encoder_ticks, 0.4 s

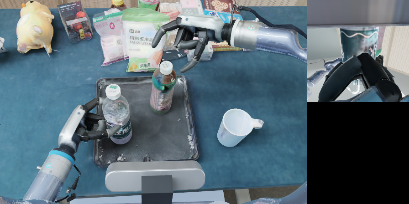R joints 41 -70 40 -81 27 -30 -76, 388 -51 229, -61 72 -33, 73 68 13, 82, tips -34 77 125, -54 149 132, -39 71 72, -53 67 67, -67 70 56. L joints -11 -106 -1 -91 84 73 -35, 290 79 121, 26 -96 14, 97 26 -1, 54, tips 16 88 123, 36 135 146, 40 64 97, 48 68 75, 62 72 65. Camera -28 18 715, 52 -5 -85, -3 -100 4
2519,1248,2501,1131,2351,1703,1186,82,-34,77,125,-54,149,132,-39,71,72,-53,67,67,-67,70,56,1927,839,2038,1017,3005,2876,1650,54,16,88,123,36,135,146,40,64,97,48,68,75,62,72,65

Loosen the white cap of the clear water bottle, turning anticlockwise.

2690,1393,2528,869,2271,1936,1160,66,-32,82,122,-53,143,133,-39,71,72,-53,67,67,-67,70,56,1927,839,2038,1017,3005,2876,1650,10,16,88,124,36,135,146,40,64,97,48,68,74,62,72,65
